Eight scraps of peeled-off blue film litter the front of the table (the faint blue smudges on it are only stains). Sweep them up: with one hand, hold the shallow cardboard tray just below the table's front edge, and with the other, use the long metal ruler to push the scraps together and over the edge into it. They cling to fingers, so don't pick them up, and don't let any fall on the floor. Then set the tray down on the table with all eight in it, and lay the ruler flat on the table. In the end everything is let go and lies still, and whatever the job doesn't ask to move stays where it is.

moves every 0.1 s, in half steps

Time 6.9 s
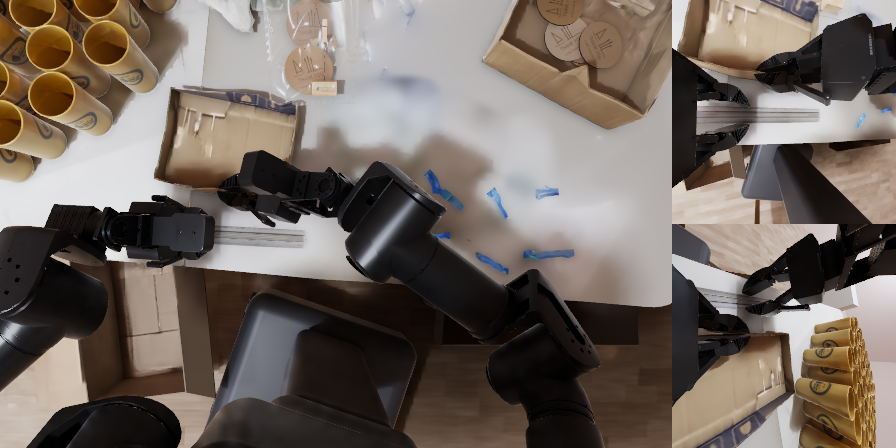C587 R462708273421561507519513597003e571663212 L454712255536593497493500400031e384639188

L497502500500500500504
hold
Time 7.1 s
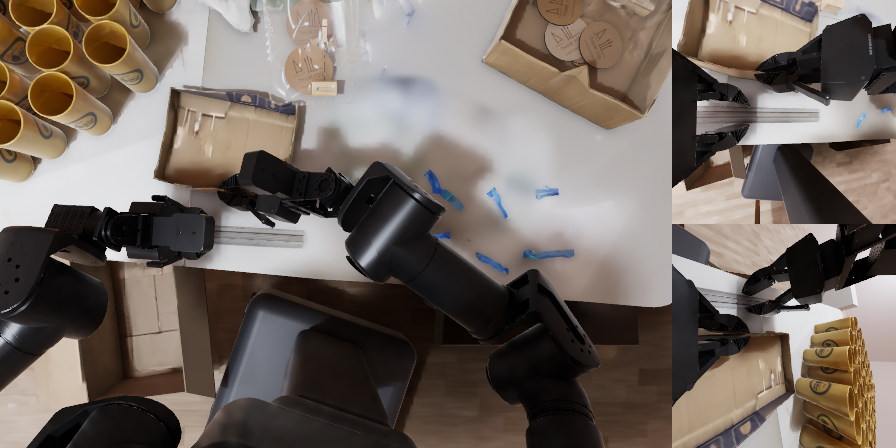C587 R462708273421561507519513597003e571663212 L454712255536593497493500400031e384639188

L497502500500498500490
hold
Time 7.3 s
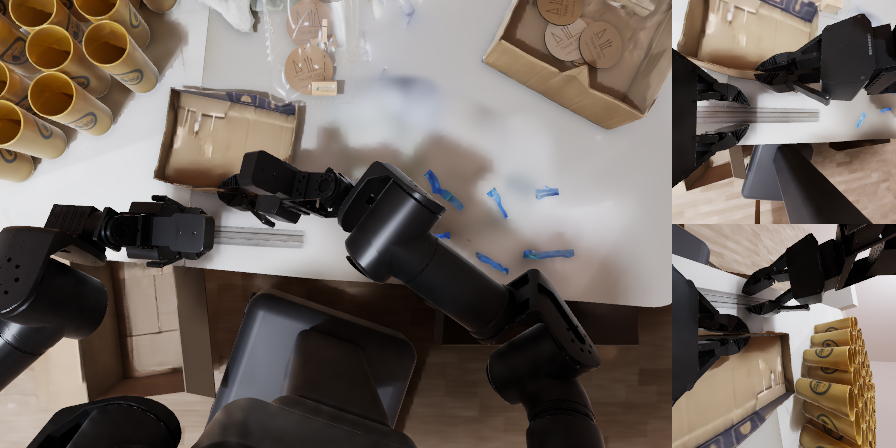C587 R462708273421561507519513597003e571663212 L454712255536593497493500400031e384639188

L497502500500498500504
hold
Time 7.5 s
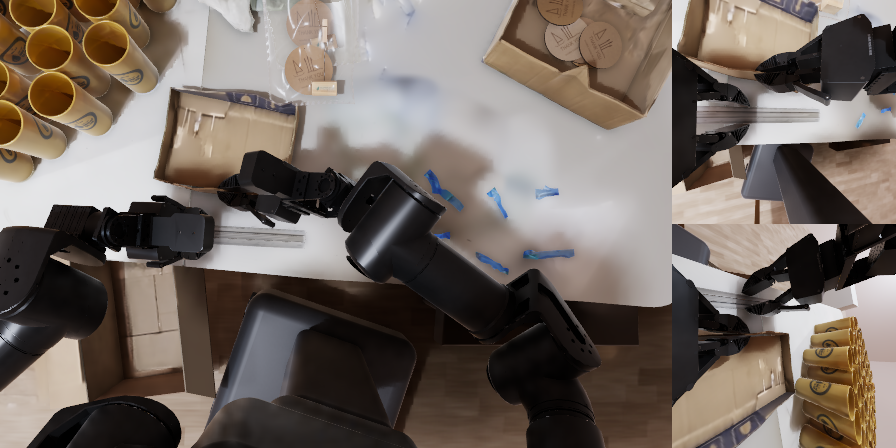C587 R462708273421561507519513597003e571663212 L454712255536593497493500400031e384639188

hold
R505480496 L490494503499496502500
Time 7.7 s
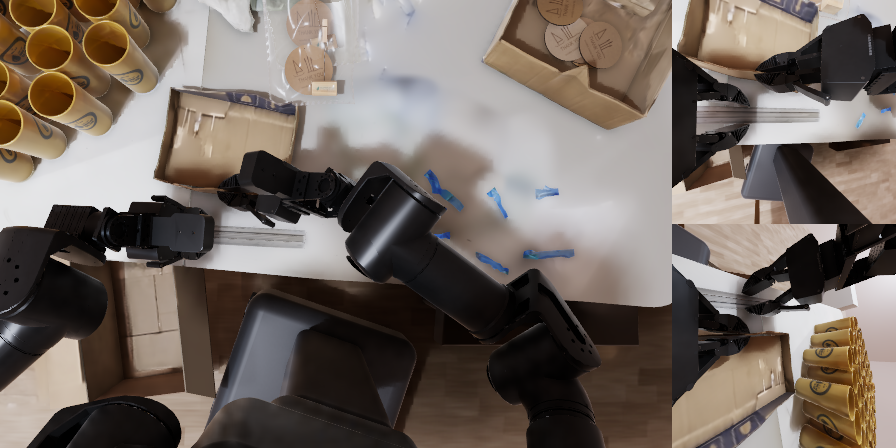C587 R462708272421561507519514597003e571663212 L454712255536593497494500400031e384639188

R510460490 L482486504499492502500
R530452488 L475488506500476500500
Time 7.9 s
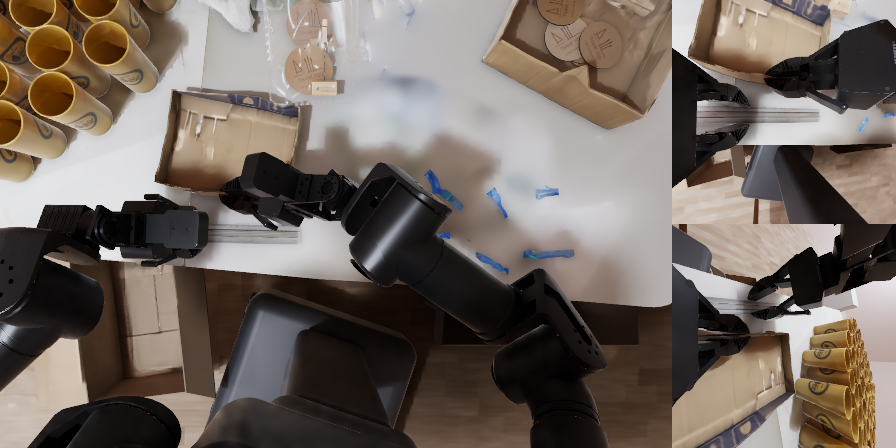C587 R464705271422562506519514597003e574663212 L451711256535594499499499400031e385639186

R548458487 L470494507501464498500
R582478482 L465498509501456498500
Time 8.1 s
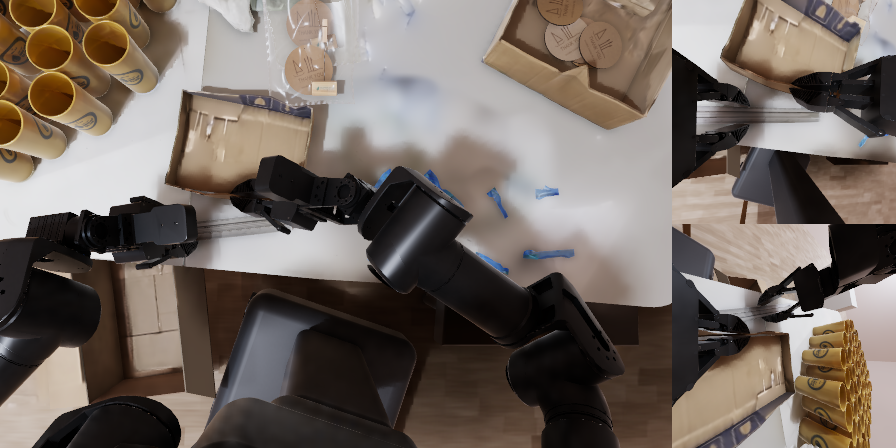C587 R470702269422562507519513597003e580662210 L447711256535594504514499401031e387641181

R602488475e596492463 L463496512501452498500
R615494472e602490452 L463494512501452498500
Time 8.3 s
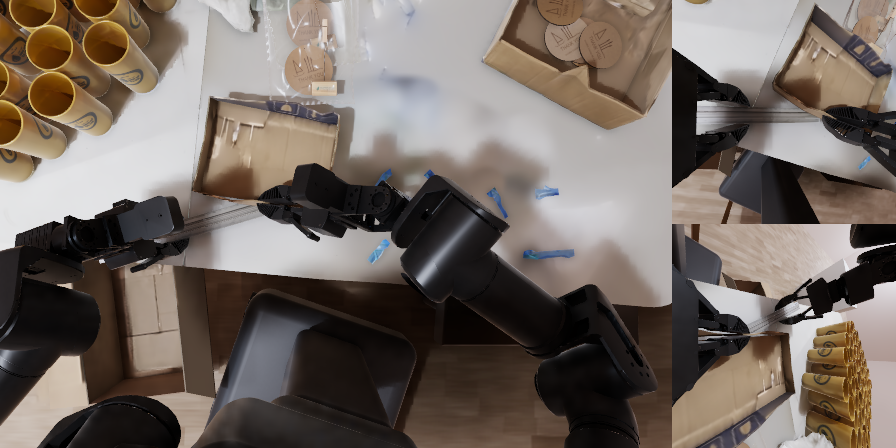C587 R482701267422562507519514597003e590662206 L443711257534594510531499405031e389643176

R610492469 L465494513503452500500
R600492456 L465494513503450500500
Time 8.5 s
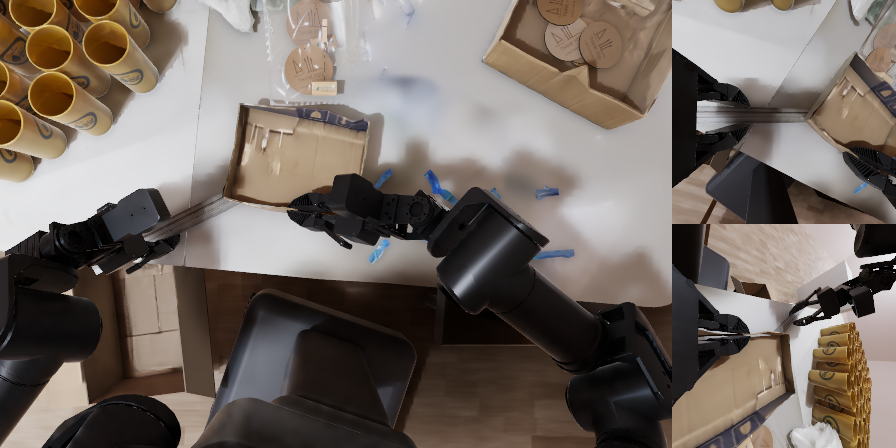C587 R493701263422562507519513597003e599660200 L438711258531594516548499412031e392646173

R592496442 L465494513501452498500
R581496424502496501498 L467494513501456498500
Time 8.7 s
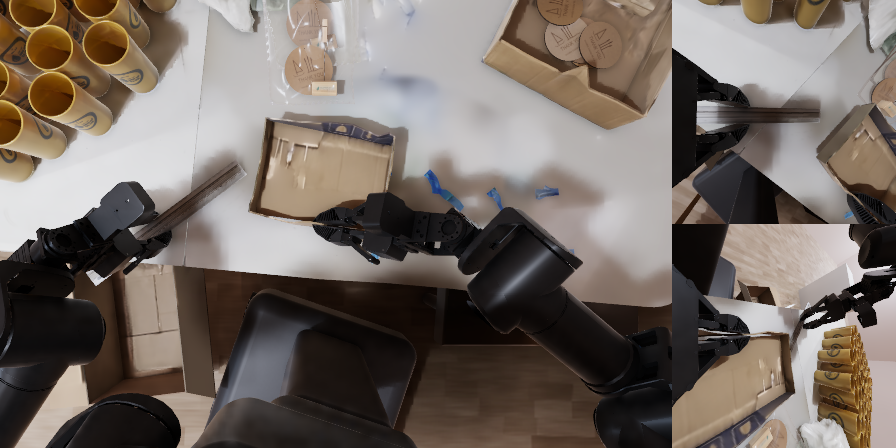C587 R503701257422562507519513597003e608658192 L434711259528594520563498422031e395650171

R576496415 L469494514503460500500
R571498408e562480399 L483498512503474500500
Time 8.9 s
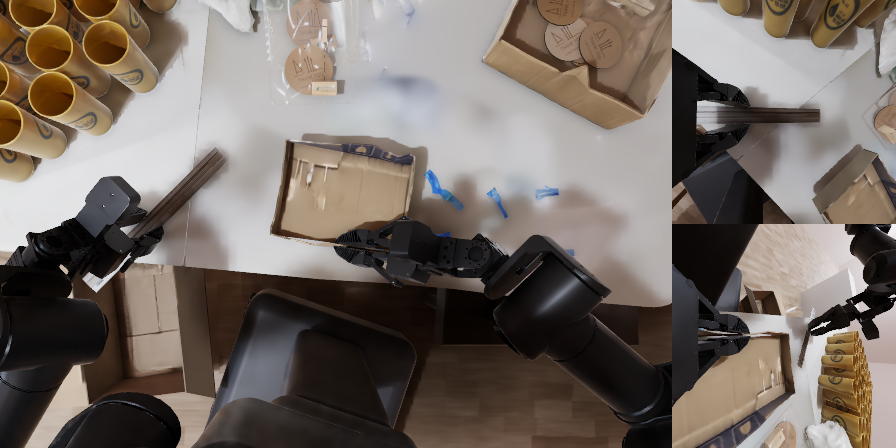C587 R511701248422562506518513598003e615656182 L431711260525594524572499431031e398653170

R570498405499496502498e556472394 L493502510503486500500
R570498405 L499502504501494498516
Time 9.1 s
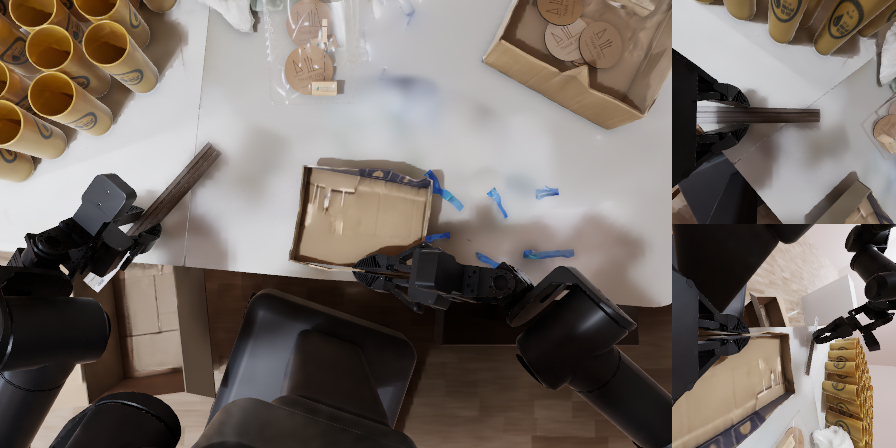C587 R518701238421561505517513598003e621652172 L431712260524594526575499434032e399654170

R575500409 L502500501501498498516
R574500408500496500498 L496482495501500498513
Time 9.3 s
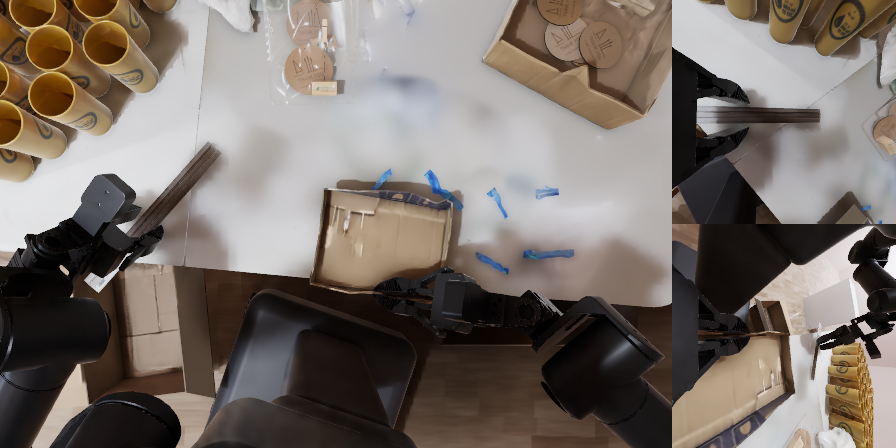C587 R526701229421561505516513598003e627645161 L430711260524594526575499434042e399654170

R572500406 L490464490503500500505
R572502406 L481458475517502508500
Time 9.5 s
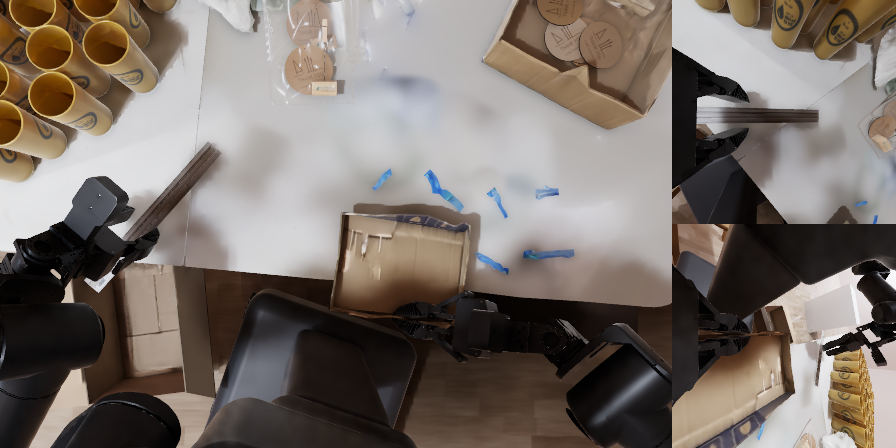C587 R534701220421561504515513598003e631635152 L429707259523593529575502434045e400652165

R572504406500498500498 L475464463530506513500
R575504406498496499498 L471480445541508519500e639424309
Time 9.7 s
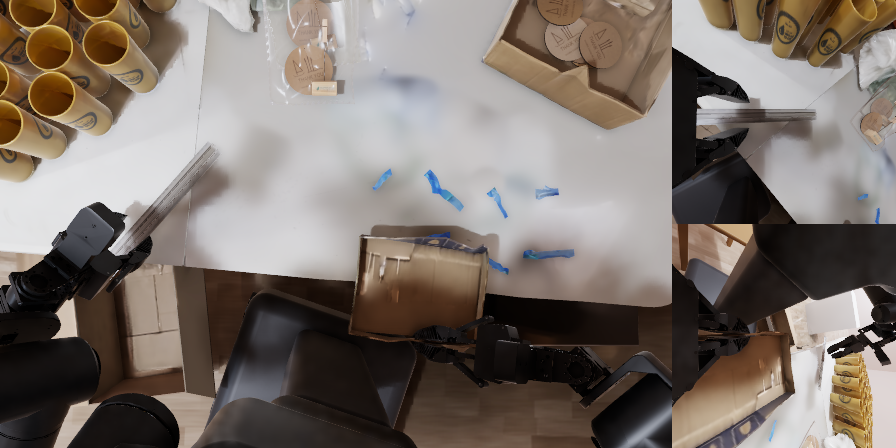C587 R541701210421561503514512598003e633623145 L427704256519589540572515433045e408647151

R576506405 L466492439552508525500e632348322
R576506405498498499498 L467498432556510526500e568272376
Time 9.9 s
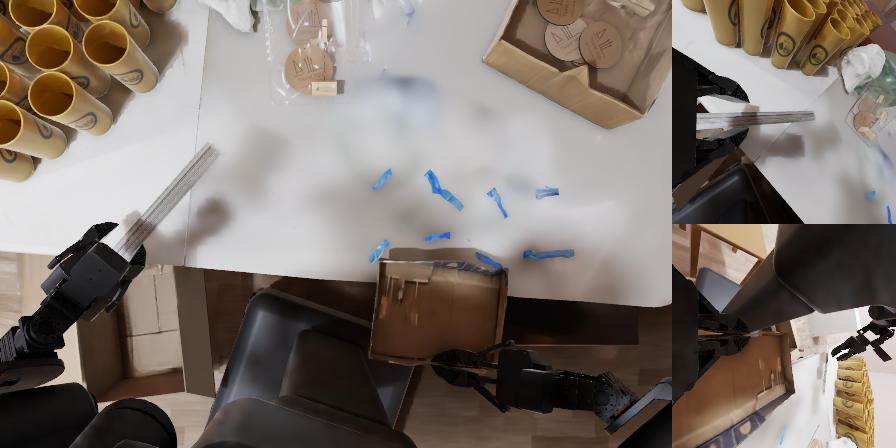C587 R549701201421561503513512598003e634612141 L424703253514582556568533434045e418635137

R576508402 L463500421559510528500e517264435
R570518412496498499498 L462498412561512529500e506322472
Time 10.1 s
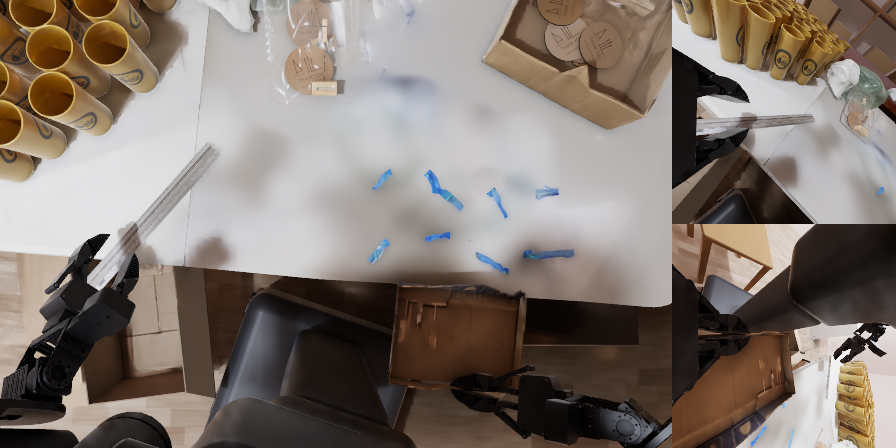C587 R557702192421561502512512598003e633604139 L421702249509570571561553441045e420617131

R565526419494498498498 L463504404560512526500e509398489
R541564453490498500498e505530509 L470516411556516526500e500478500
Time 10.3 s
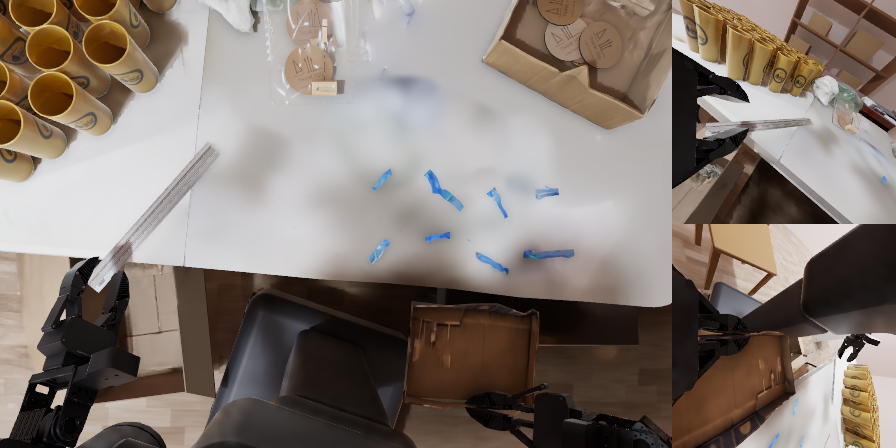C587 R563706185421561500511515598003e633603139 L417701241507552585551572453045e420609130

R523600483484500501498e506590512 L475530428548516527500
R494600508484500501498 L480534457542518527495
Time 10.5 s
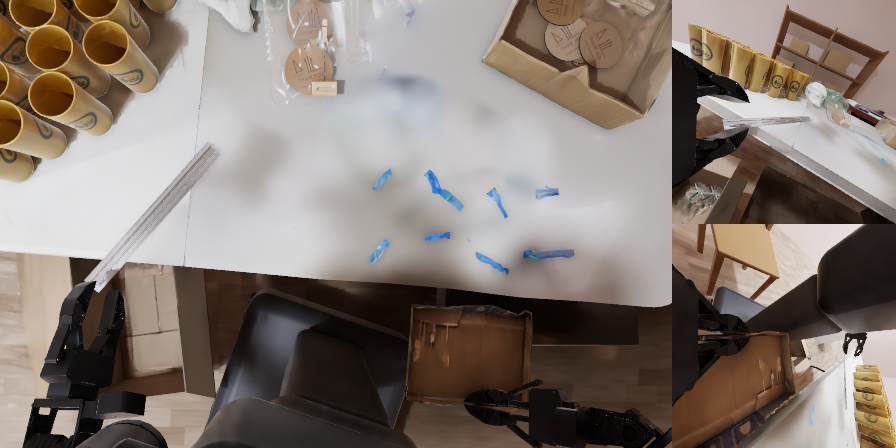C587 R564716184421561496511521597003e633612140 L415704234508537593540584463045e420613131

R483586519487500500498 L485536471542520527495e461566528
R445542546 L487530480533516523494e449548534
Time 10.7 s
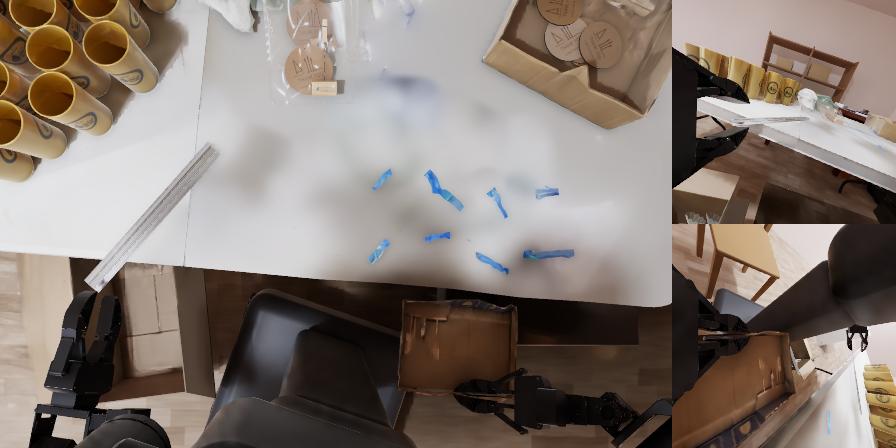C587 R561724186421561494512525596003e632621141 L414706232512523597529592474041e416620133

R417512565 L494526485521512516500
R400488574 L498514493512506507500
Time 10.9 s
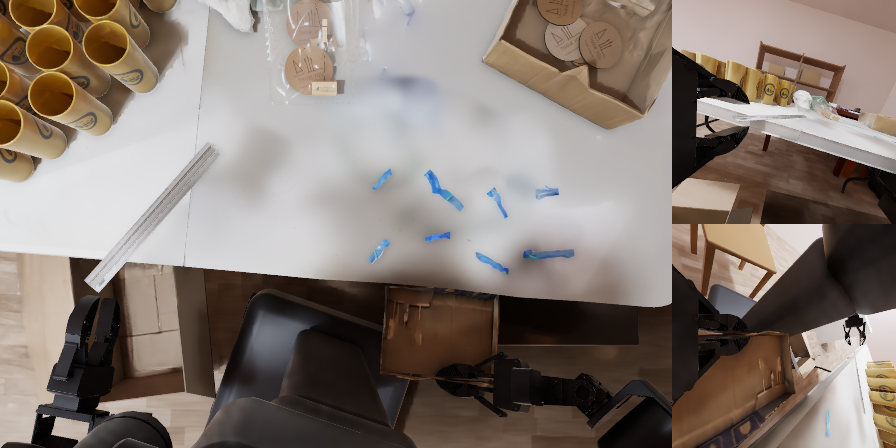C587 R552725193421561494512526596003e631629142 L413708230514518597523595479039e413623136

R404488570 L499506502e470496520
R424490555e477570513 Le462482524
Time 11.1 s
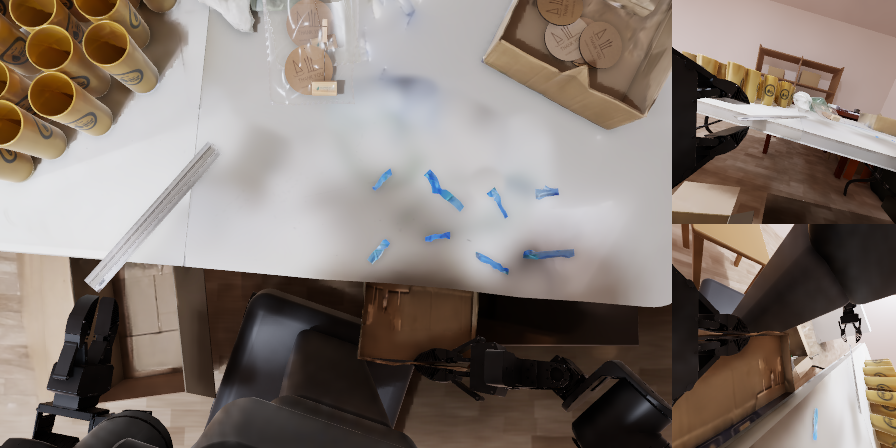C587 R543724199421561494512525596003e629636144 L412709231514516598523595481039e411623137

R443492542e477558507 L506500499
R471496521 L504500498
